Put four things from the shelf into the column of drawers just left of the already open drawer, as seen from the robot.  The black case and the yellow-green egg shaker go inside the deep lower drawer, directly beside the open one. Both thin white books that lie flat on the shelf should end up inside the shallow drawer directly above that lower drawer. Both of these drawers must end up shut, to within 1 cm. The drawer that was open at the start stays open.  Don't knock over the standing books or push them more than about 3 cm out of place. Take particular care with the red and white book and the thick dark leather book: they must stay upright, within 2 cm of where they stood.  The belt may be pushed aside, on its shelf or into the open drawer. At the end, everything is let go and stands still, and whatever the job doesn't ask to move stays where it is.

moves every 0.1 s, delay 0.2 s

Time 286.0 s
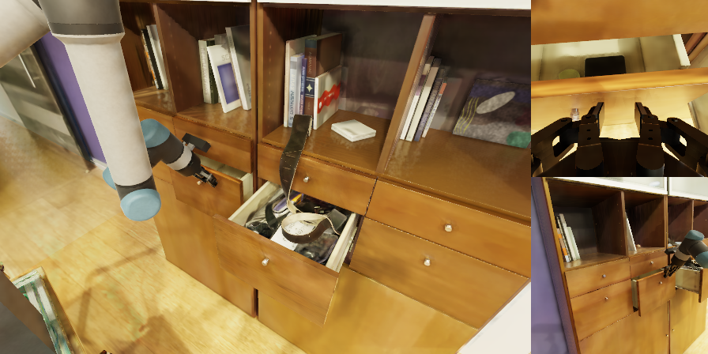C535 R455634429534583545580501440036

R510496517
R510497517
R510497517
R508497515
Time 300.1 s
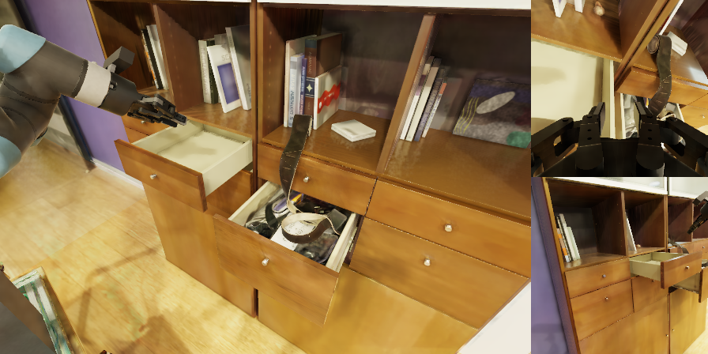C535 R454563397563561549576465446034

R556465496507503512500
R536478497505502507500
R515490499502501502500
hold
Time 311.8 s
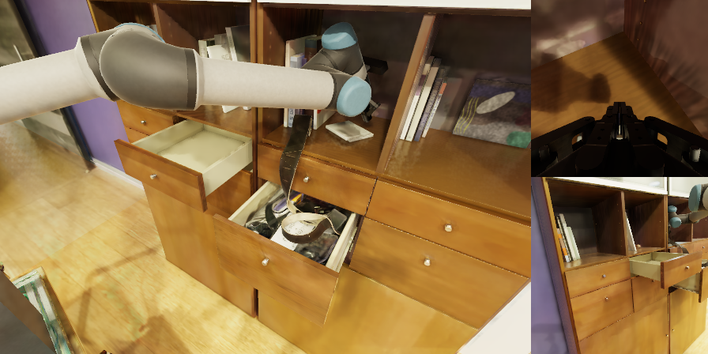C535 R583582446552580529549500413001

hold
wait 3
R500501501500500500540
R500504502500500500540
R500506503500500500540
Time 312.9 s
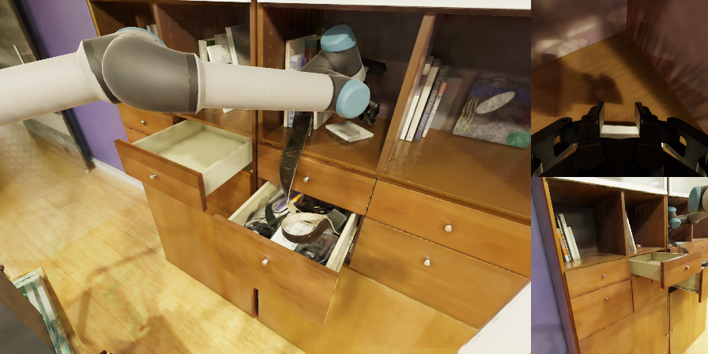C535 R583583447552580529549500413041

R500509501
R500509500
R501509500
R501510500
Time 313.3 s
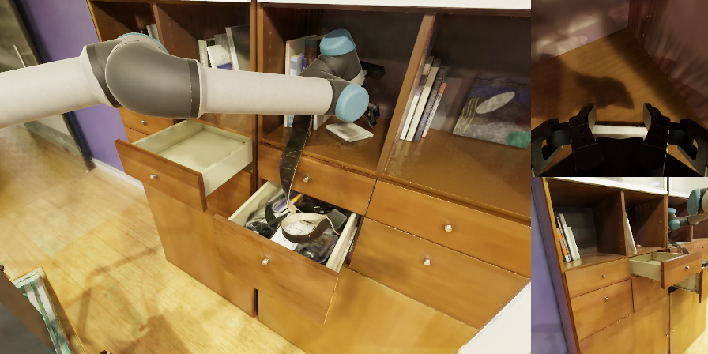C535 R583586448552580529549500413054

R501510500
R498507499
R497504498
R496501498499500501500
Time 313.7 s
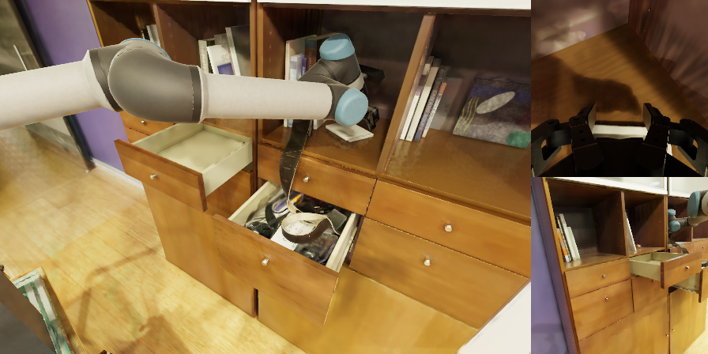C535 R583588448552580529549500413054

R497498498
R495498496499500501500
R493498495499500501500
R492498494499499502500
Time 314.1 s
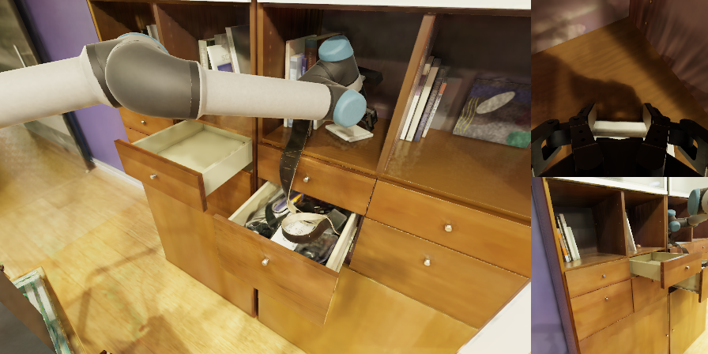C535 R582589448551581529549500413054

R493498494499498502500
R493499494498498503500
R494499493498498502500
R497500494
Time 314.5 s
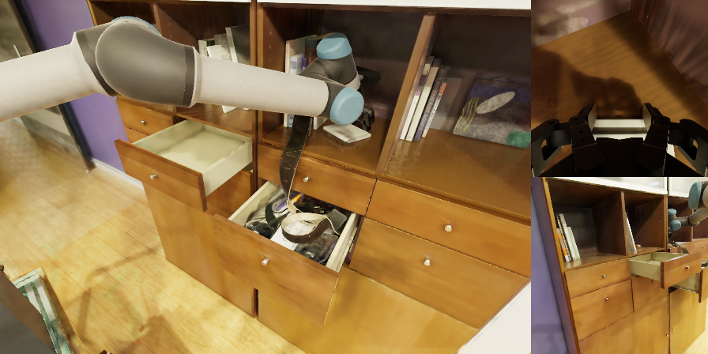C535 R579589446549582529550500413054

R497500494499498501500
R497500494499498502500
R497500493499498502500
R498501493
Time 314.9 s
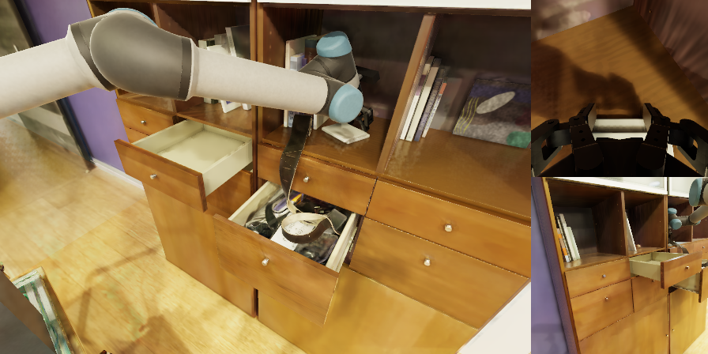C535 R576589445547584528553500415054

R498501493499499502500
R498501493
R498501493
R498501493499499501500
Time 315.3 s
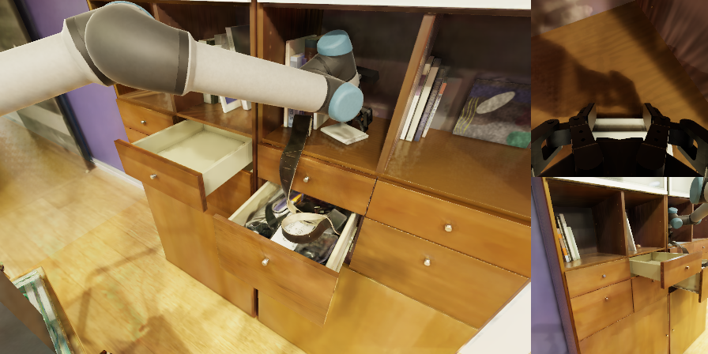C535 R575589444545585529554500416054

R498501493
R499501493
R499501494499499501500
R500501494
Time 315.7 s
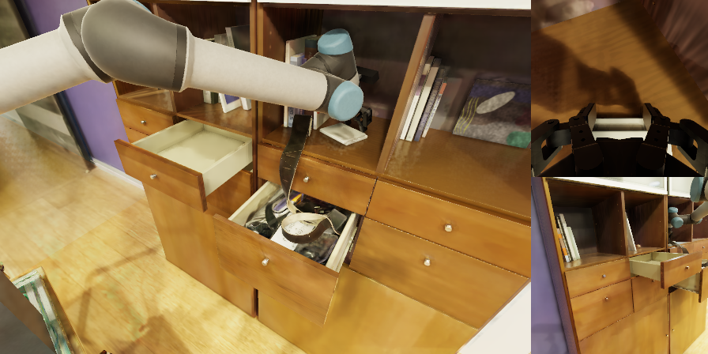C535 R574589443544585529555500416054

R499501494
R499501493
R499501494500499501500
R500501494
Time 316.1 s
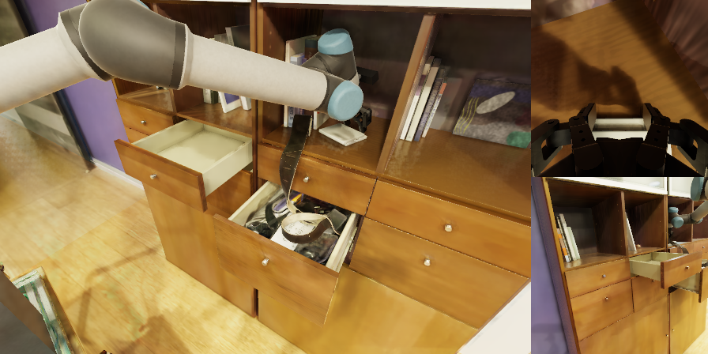C535 R574589443543586529556500417054

R500501494
R499500494499500501500
R499500494
R500500494
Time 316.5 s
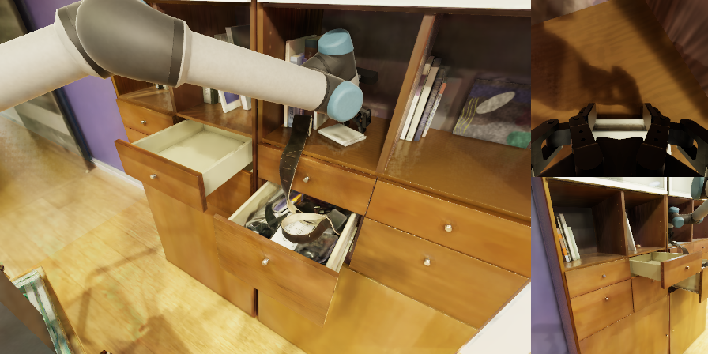C535 R573589442542586529557500418054

R501500495
R501500496
R501500496
R501499497
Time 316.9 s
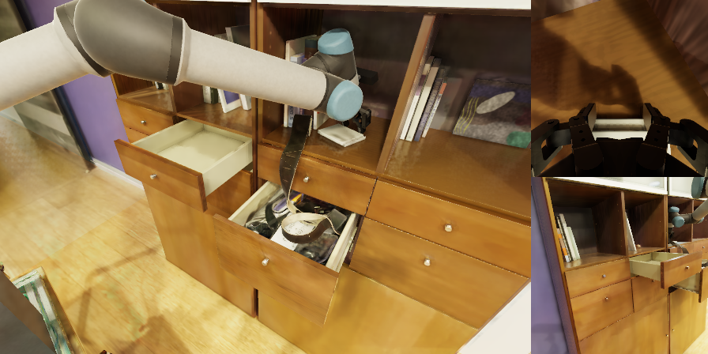C535 R572589441541586529557500418054

R501499498
R501499498
hold
hold
hold
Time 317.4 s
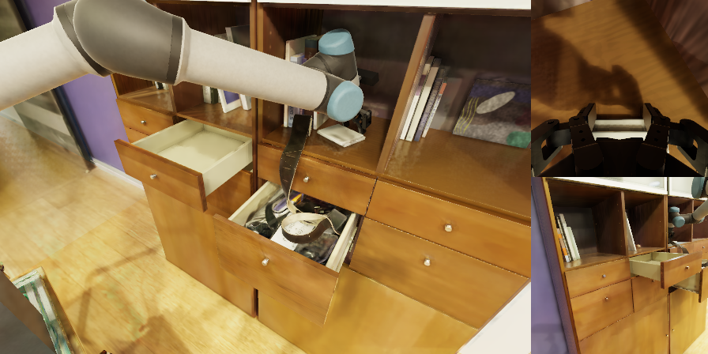C535 R573589440541587528557500418054

hold
R496499498500496501500
R492499495499493501500
R490499493499491501500
R490500493499492501500
R490500493499492501500
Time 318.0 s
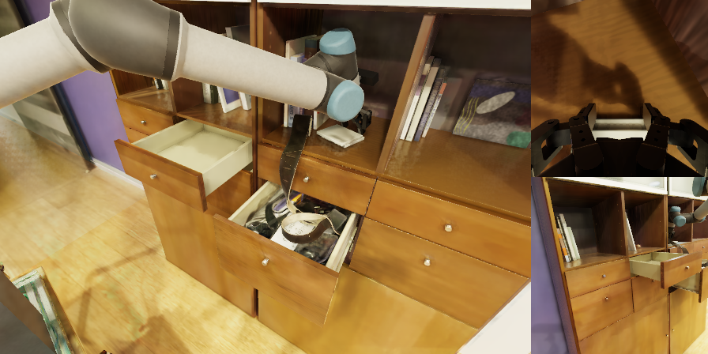C535 R571589439539587530561500421054

R489501492499492501500
R490501491499492501500
R490502491499492502500
R490501489499493501500
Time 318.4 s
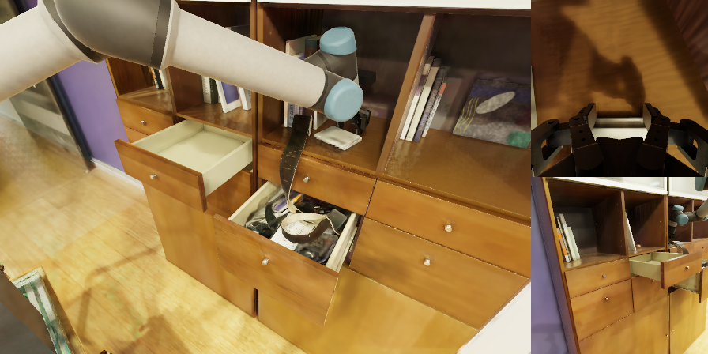C535 R567589437535588533569500428054

R490502487500493501500
R491501486500494500500
R491502486500494500500
R494501491500496500500
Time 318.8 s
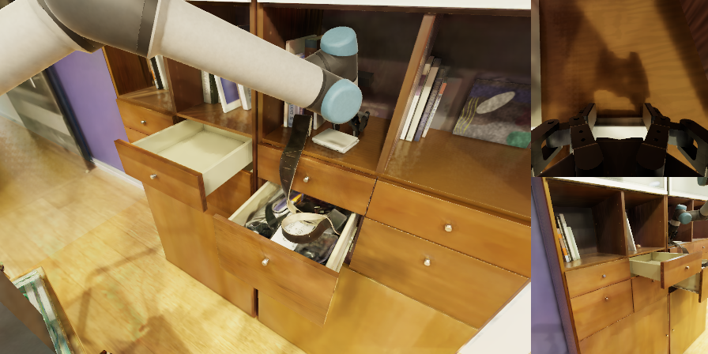C535 R564589433531588535575500434054

R495501490500497501500
R495501489
R494501486499498501500
R495501488499497500500
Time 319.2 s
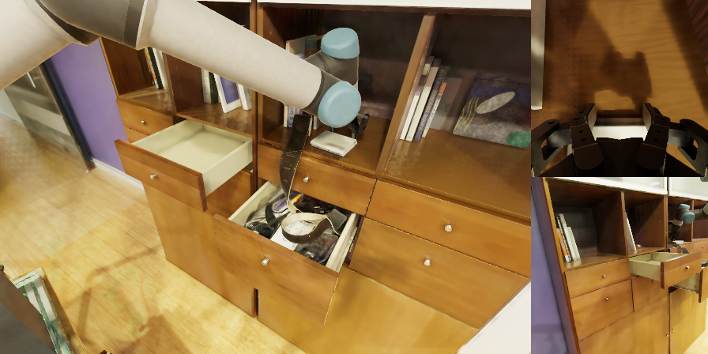C535 R561589429529588537579500438054

R495501489499497501500
R495501489
R497501493
R498502493
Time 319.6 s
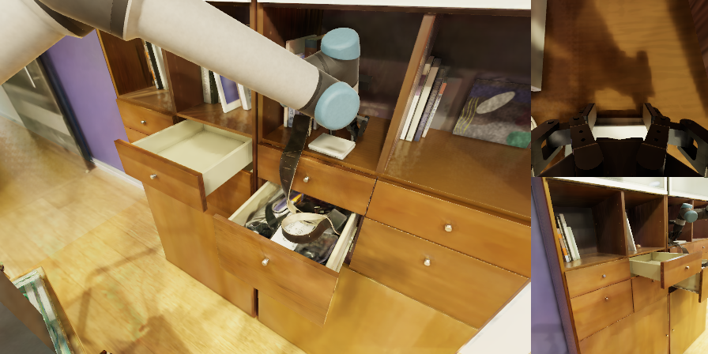C535 R559589424527589537581500441054

R498502494500499500500
R497501492
R498500495
R498501495
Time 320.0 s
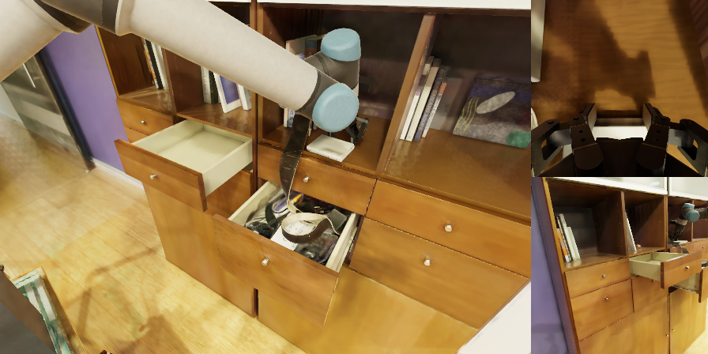C535 R558589422526589537581500441054

R499501495
R498501495
R498501495
R498501496
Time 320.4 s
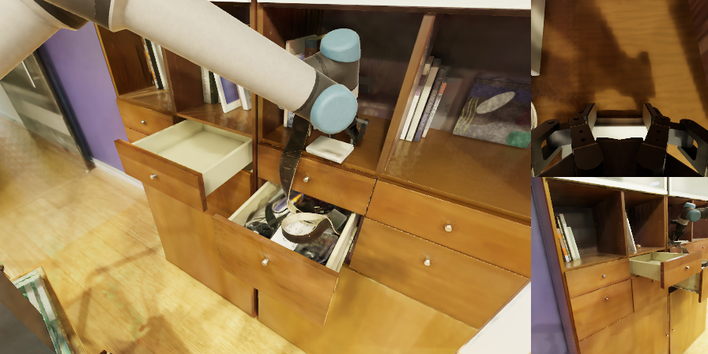C535 R558589420526589537581500441054

R499501497
R499501497500499500500
R499501497
R499501497
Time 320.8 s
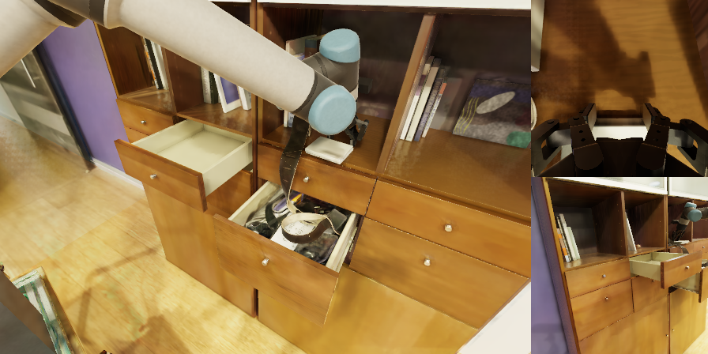C535 R557589418526589537581500442054

R499501497
R499501497
R499501497
R499501497
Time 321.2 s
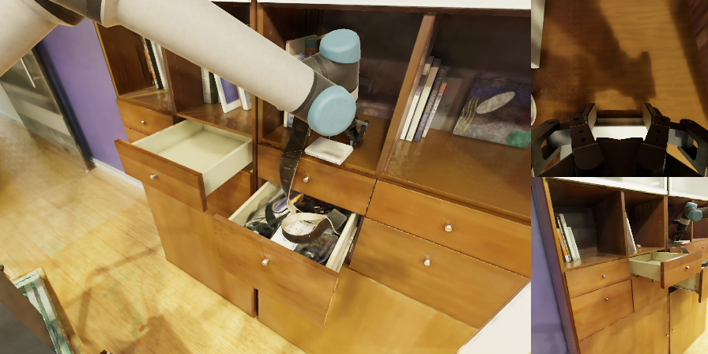C535 R557589417526589537582500442054

R499501497
R499501497
R499501497
R499501497
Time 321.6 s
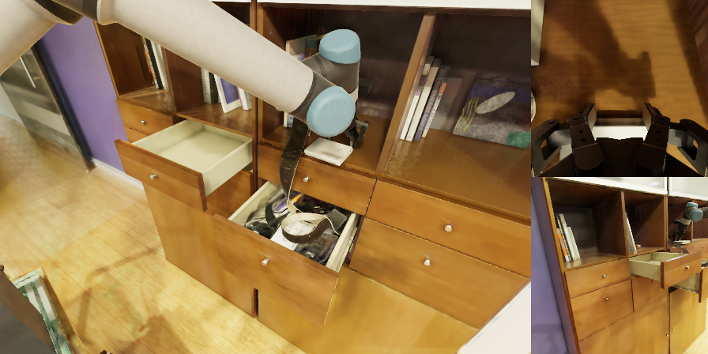C535 R556589416526589537582500442054

R499501497
R499501497
R500501498
hold
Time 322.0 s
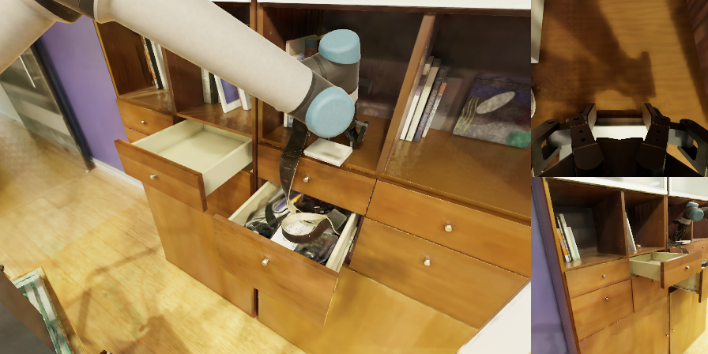C535 R556589415526589537582500442054

hold
R500502500
R500502500
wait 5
R499502499
R498503498
R499503498
hold
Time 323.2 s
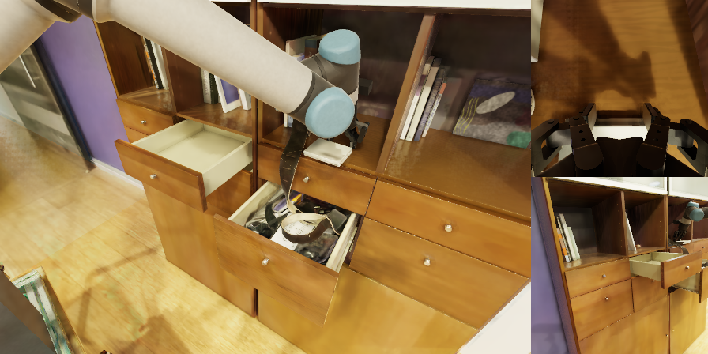C535 R556589415526589537582500442054

hold
hold
R501492502503499498500
R502483504507499496500
R500471500510499492500
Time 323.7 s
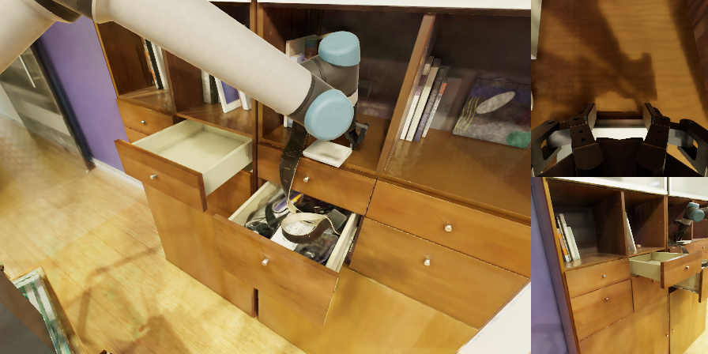C535 R556589415526589537582500442054

R497463494511499490500
R494462486508495485500
R493466482505492482500
R493473479501490480500
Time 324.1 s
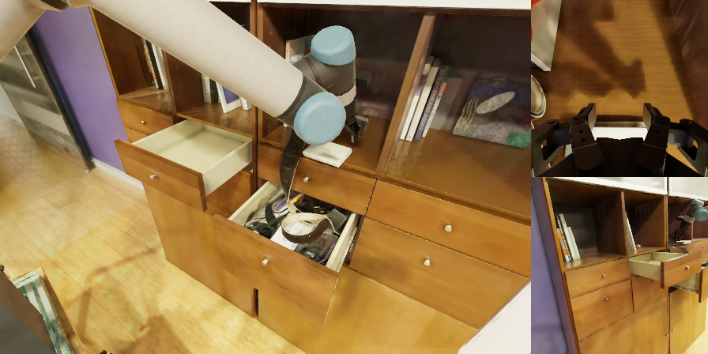C535 R555581414534581547583498444054

R493477479499489480500
R493479479498489480500
R492479479498489480500
R492479479498489481500
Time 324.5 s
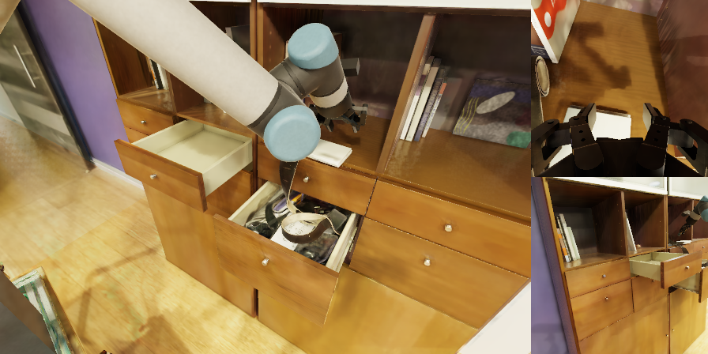C535 R552573406546571553586478454054

R492480479498489481500
R492480479498489480500
R492480479498490480500
R492480479497489480500
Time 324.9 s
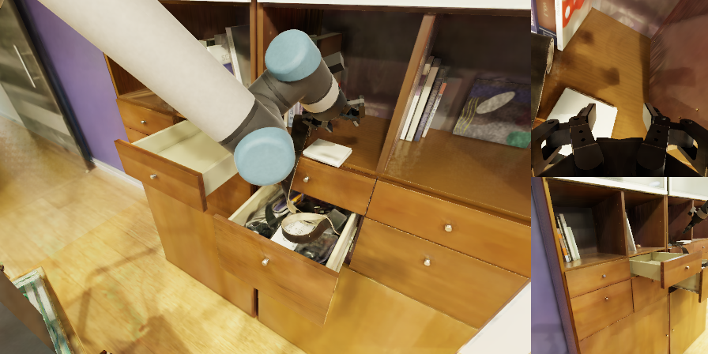C535 R549567399554561558584457468054

R492480479497489481500
R492480479498489480500
R492480479498490480500
R494486487499493487500
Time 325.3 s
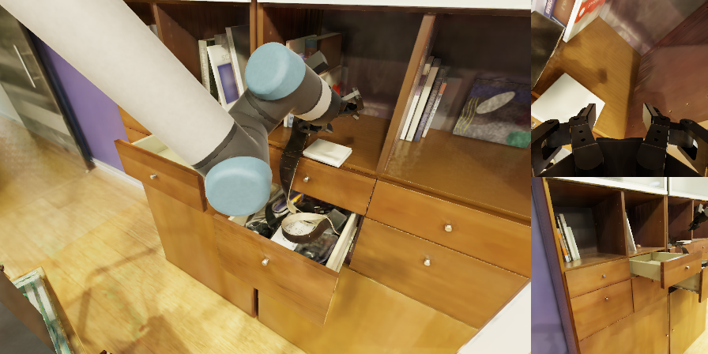C535 R546562391559550564575436481054

R497493494499497495500
R500496500
R500496500
R500496500
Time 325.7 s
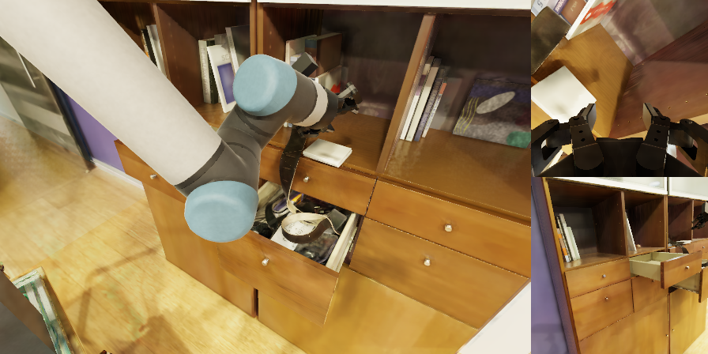C535 R544558387560543567566426487054

R500496501
R500497501
hold
hold
R500503501500498498500
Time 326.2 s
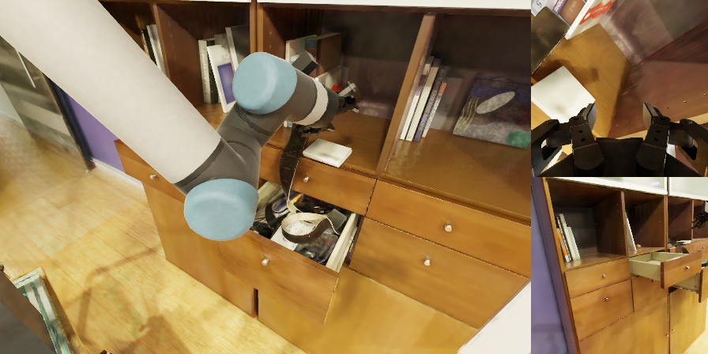C535 R544558386561543567566426487054

R501513501499494491500
R501529502497489483500
R498544502495485475500
R491554501494483471500
R482558499494483469500
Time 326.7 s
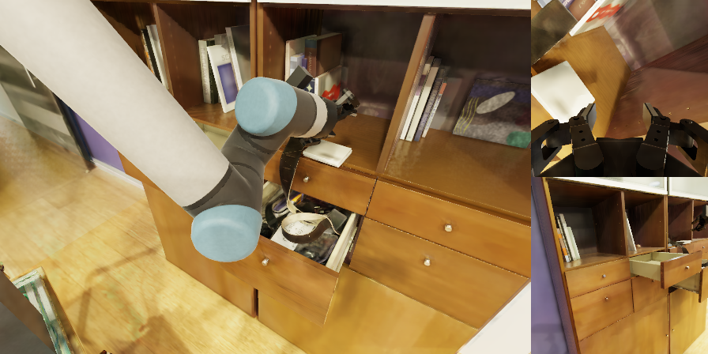C535 R544563387560536572555417495054

R476557499494484471500
R476550499494487475500
R482535499496492484500
R491519498498497493500
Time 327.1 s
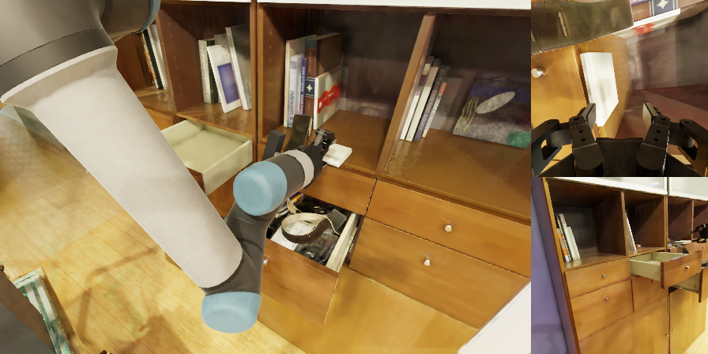C535 R538582388554521581520403511054

R497508499
R500504499
R500504499
R500504499
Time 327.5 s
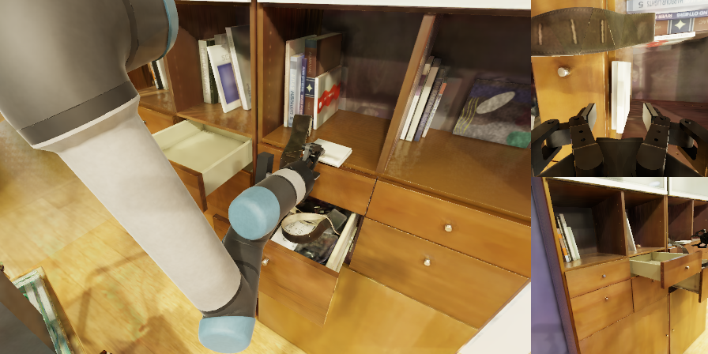C535 R535587388552518583509402515054

R500504499
R500503500
hold
hold
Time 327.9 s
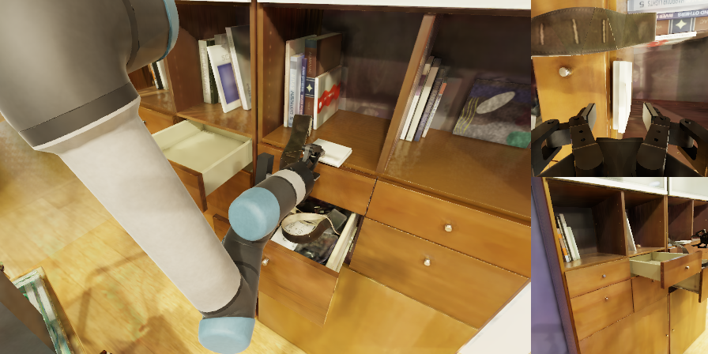C535 R535588388552518583509402515054

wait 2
R505502509
R515503526
R519503534
R512502524
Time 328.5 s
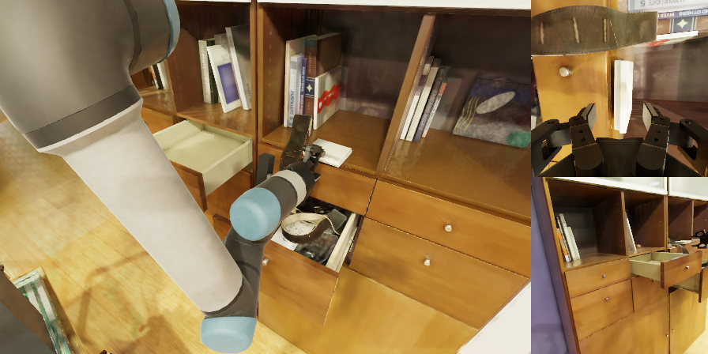C535 R536589389552518583509402515054

R503501509
R499501502
R499501502
hold
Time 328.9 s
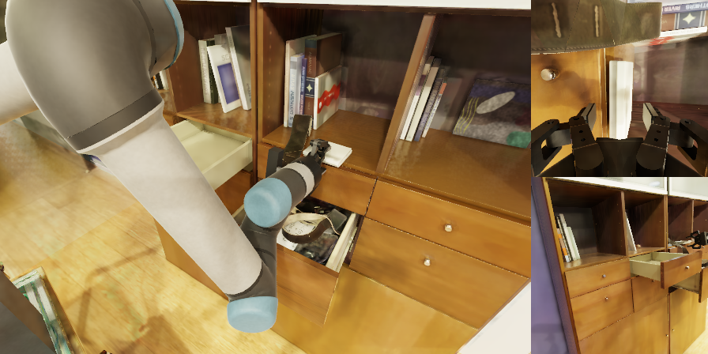C535 R540589396552518583509402515054

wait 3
R499500500500500500460
R500500500500500500460
R500500500500500500460
R500499500500500500461
